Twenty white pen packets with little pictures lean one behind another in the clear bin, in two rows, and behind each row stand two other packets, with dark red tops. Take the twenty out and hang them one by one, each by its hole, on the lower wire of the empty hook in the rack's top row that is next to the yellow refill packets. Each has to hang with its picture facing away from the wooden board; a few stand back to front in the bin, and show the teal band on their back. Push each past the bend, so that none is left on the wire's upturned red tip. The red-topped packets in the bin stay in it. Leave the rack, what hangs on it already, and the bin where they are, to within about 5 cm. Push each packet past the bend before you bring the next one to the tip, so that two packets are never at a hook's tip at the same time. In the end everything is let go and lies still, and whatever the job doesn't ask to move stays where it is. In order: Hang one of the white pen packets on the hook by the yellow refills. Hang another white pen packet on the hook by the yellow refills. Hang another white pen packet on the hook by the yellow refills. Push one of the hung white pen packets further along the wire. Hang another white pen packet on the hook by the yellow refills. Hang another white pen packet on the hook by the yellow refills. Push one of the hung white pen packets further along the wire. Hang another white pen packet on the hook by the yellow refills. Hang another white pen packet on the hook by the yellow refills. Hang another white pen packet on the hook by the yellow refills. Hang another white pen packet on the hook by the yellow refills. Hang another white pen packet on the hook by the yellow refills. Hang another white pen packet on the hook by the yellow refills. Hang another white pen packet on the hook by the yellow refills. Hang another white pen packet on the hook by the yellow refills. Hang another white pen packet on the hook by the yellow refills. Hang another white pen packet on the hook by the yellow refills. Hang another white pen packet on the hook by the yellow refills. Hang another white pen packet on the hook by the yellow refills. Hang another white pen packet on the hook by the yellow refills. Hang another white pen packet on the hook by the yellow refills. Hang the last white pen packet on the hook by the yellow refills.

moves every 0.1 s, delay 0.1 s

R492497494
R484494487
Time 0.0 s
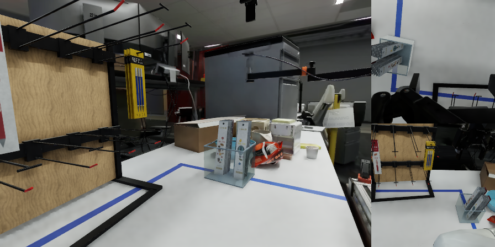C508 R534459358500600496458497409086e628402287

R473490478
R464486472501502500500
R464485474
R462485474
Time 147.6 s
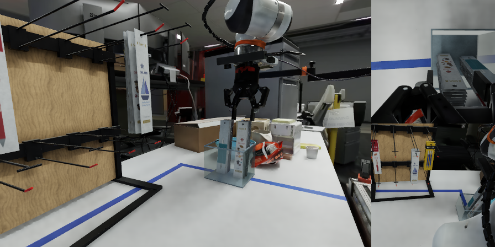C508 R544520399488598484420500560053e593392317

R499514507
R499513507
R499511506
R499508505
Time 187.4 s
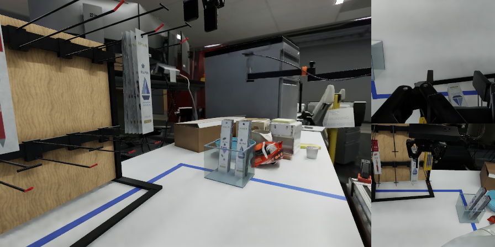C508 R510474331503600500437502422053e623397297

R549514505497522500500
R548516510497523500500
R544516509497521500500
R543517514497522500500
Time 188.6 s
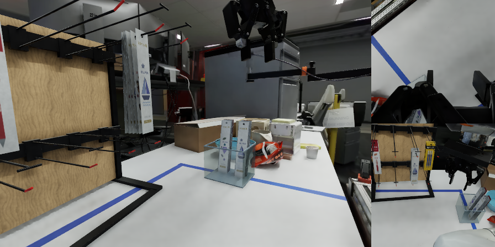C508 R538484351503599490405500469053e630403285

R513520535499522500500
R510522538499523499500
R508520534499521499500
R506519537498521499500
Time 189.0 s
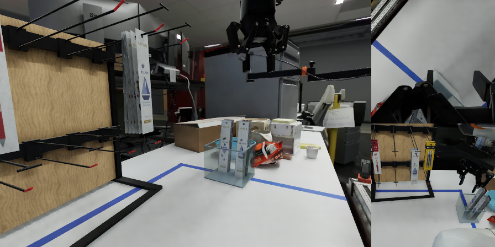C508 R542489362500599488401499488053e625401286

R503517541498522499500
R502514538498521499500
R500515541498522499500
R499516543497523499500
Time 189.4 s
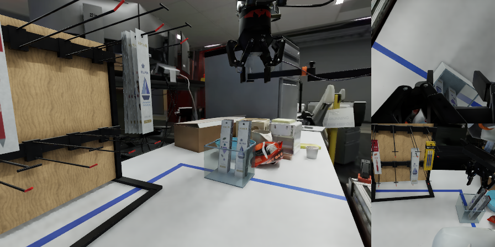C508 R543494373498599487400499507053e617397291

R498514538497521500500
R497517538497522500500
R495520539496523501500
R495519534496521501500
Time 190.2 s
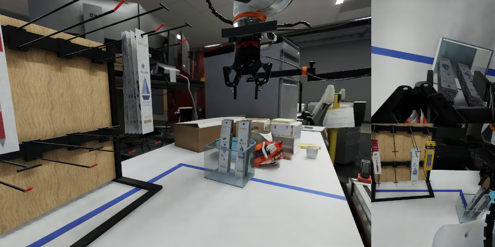C508 R545505394493599485409500541053e602392307

R498525513497515501500
R497521509498512502500
R496516506499510502500
R497513504499509502500
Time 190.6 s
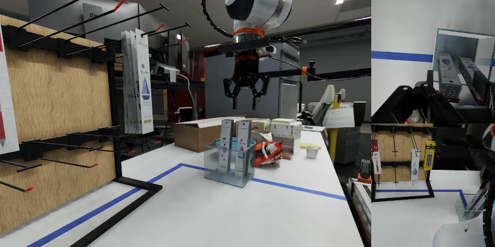C508 R545513399492598484414501551053e597391314

R497510502499508502500
R497509501499508502500
R497509501499508502500
R497509501499508502500
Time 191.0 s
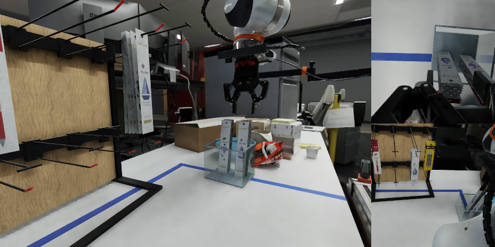C508 R545516400491598484416501554053e595391316

R498508500499507502500
R498505499499506502500
R497503498499505502500
R497501498500505502500
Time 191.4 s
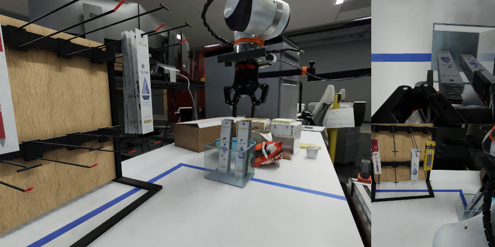C508 R546518401491598484417502556053e594392318

R496500498500505502500
R496500498500505502500
R498500497500504502500
R499500497
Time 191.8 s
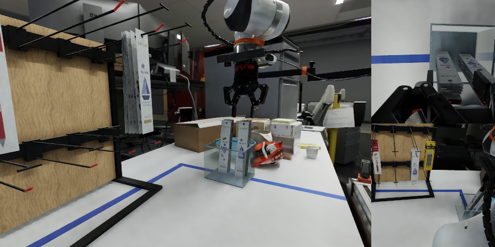C508 R545518401489598484419501558053e594392318

R500501496
R500501496
R500500496
R500499497
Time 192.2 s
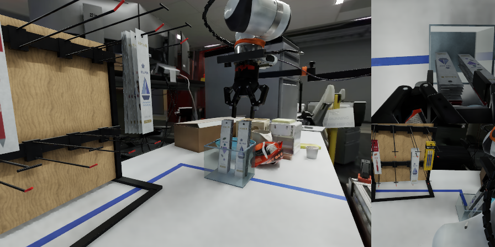C508 R545519401488598484420500560053e594392318

R499498498
R499497498
R500497499
hold
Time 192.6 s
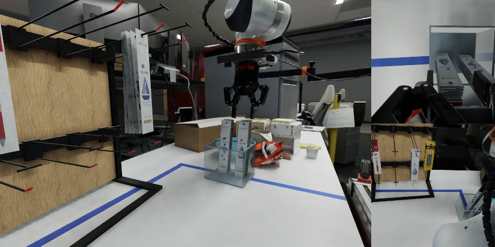C508 R545518400488598484420500560053e594392317

hold
hold
hold
hold
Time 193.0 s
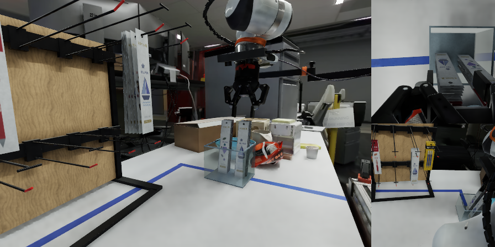C508 R545518400488598484420499560053e594392317

hold
R500506500
R499510499
R499513500
R498512501
R499512503
R499512505
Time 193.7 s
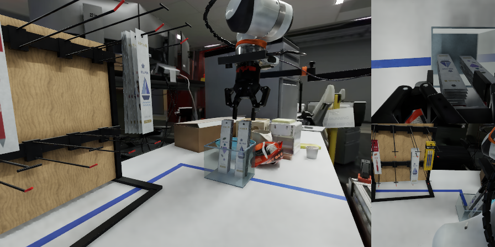C508 R545520399488598484420500560053e594392317

R499513506
R500514507
R500513506
R500510506
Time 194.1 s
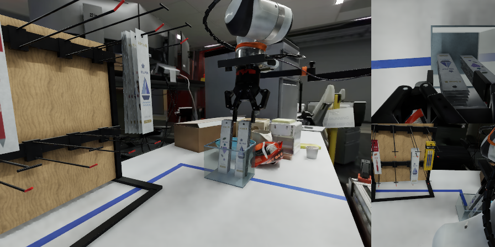C508 R545522400488598485421500561053e593392318

R500507505
R500505505
R499504505
R499504505
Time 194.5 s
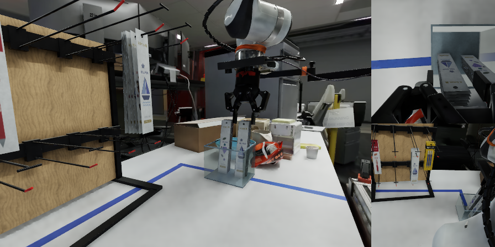C508 R545523400488598484420500561053e592392319

R500504505
R500503504
R500502504
R499500503
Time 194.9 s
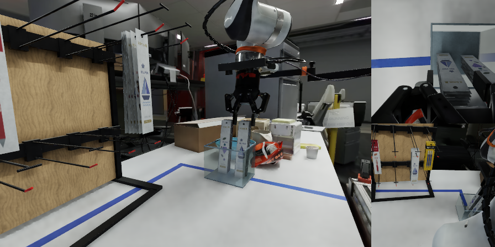C508 R546525400488598484420500560053e592392320

R498499503
R498498501
hold
hold
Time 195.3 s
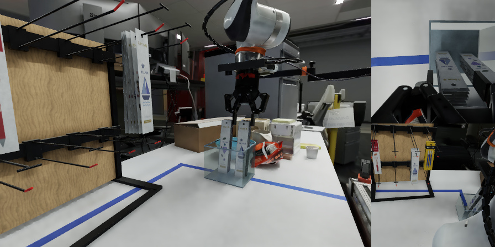C508 R545524402488598485420499560053e591392321

R500500498
hold
hold
hold
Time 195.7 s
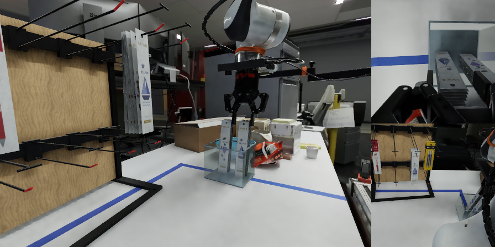C508 R545524401488598484420500559053e591392321

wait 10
R500500499500500500460
R500500500500500500460
R500500500500500500460
R500500500500500500460
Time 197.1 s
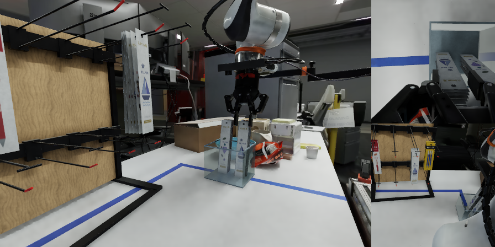C508 R545524401488598484420500559033e591392321

R500500500500500500467
R500500500500500500467
R500500500500500500467
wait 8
R500494499
R500488499
R500474499
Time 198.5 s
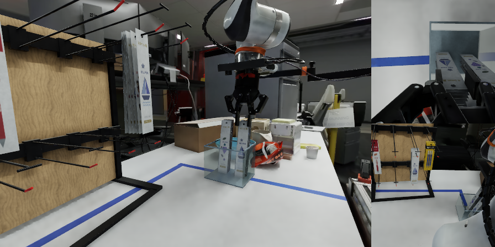C508 R545524401488598484420500559033e592392320

R499460500
R501442502
R503429503
R505423502502498499490
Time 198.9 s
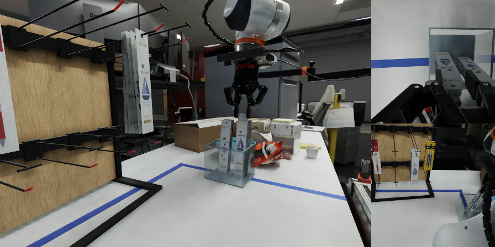C508 R544513401487597482419500559033e596392316

R506422500503497498490
R506434494504490498490
R504446489504483497490
R501459481505478496490
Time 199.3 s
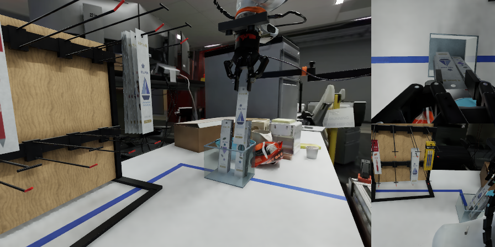C508 R544492399487598482415498553033e603392308

R498468476505474496490
R496475471506473496490
R496478468506472497490
R496482466506472498490
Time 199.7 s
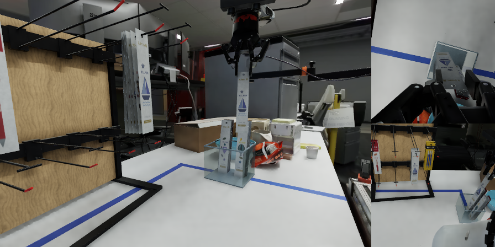C508 R542485392493598482406499533033e607392303

R497485464506472498490
R496488463506472499490
R495489463507472499490
R493490463507472499490
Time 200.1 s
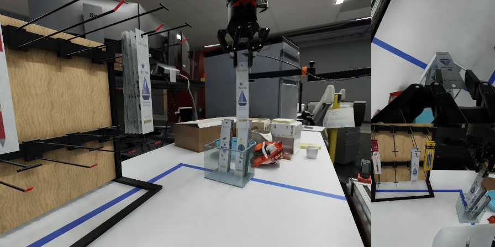C508 R538480379498599484400499503033e613394297

R492490464507472499490
R490490465507472500490
R489491467507472500490
R488492468507472500490
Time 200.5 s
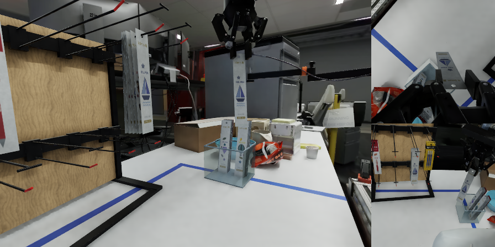C508 R533477369501599486402498479033e617396294

R487492469507472500490
R485493471507472501490
R484493472507472501490
R483493472507472501490
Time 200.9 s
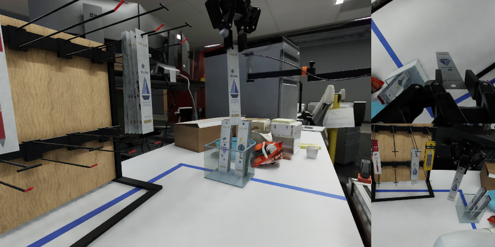C508 R527474358502599490412497453033e622397294

R481494473507472502490
R480494473507472502490
R479494473507472502490
R477495474506472503490
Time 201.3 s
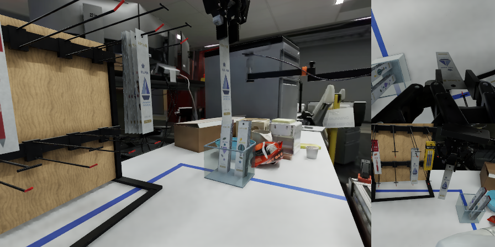C508 R521473348503600494428498431033e624398296

R475495474506472504490
R472495473505478504490
R469495472505484504490
R469496474504489504490
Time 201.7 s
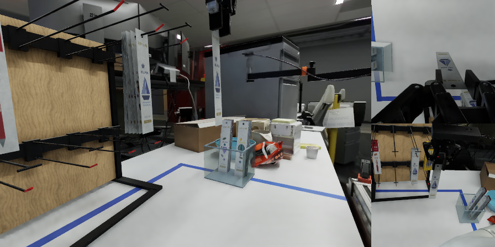C508 R514472337503600497449499414033e625398298

R474496483503493503490
R473498490502497503490
R471499496502499502490
R470499497
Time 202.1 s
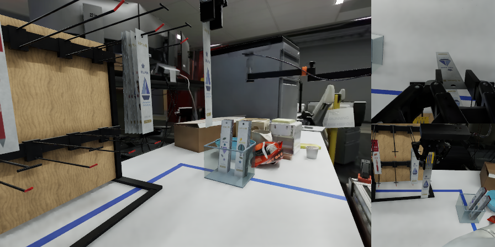C508 R510471331502600499454500411033e624398299

R470499497
R472499497
R474499497
R476499498502501502490
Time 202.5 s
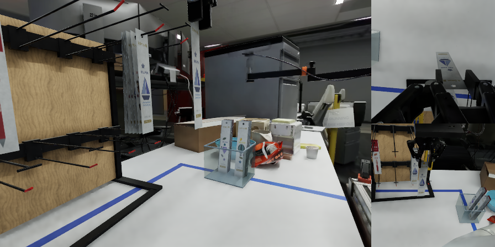C508 R505472330502600499454500411033e620396300

R477498498502501503490
R478498497501501503490
R480498498501501503490
R483498499501501502490
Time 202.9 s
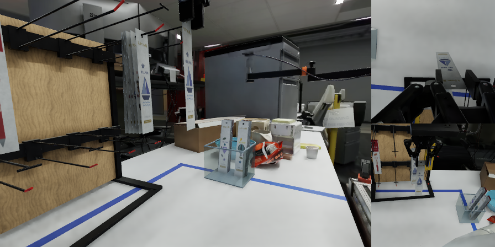C508 R502472329502600499454500411033e617395301

R485498500502501502490
R486498500502501502490
R487498500502501502490
R488498501502501502490
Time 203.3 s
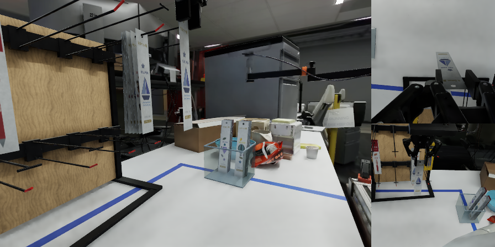C508 R501472329502600499454500411033e616395301

R490499501
R493500502
R496500502
R499500503
